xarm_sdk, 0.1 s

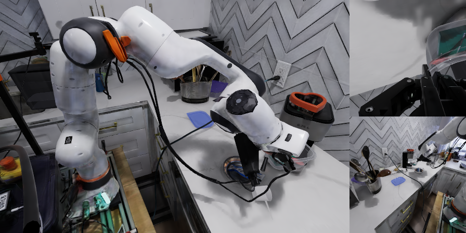R 587 -393 122, 63 -20 -75, 48 86 18, 8. Camera 81 -556 572, 38 73 -57, 88 -47 -2
arm.set_servo_cartesian([587.0, -392.7, 121.7, 166.4, 39.6, 141.9])
arm.set_gripper_position(79)

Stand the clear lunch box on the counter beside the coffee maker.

arm.set_servo_cartesian([567.2, -466.0, 125.8, 166.2, 39.1, 136.5])
arm.set_gripper_position(0)
